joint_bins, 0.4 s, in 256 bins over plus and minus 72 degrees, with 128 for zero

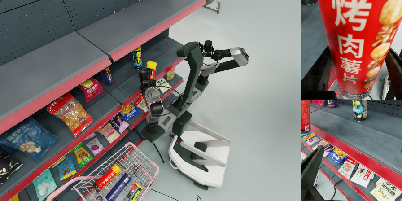R joints 18 38 -13 -20 22 0, 167 -220 148, 74 67 -12, 66 -75 -10, 106. L joints -33 71 -29 -10 -19 17, 215 141 104, 48 -70 -53, -84 -55 -5, 66. Camera -347 709 985, 40 -41 -82, -72 -70 0

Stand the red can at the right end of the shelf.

142 159 111 109 141 128 242 108 156 110 99 126 119 62
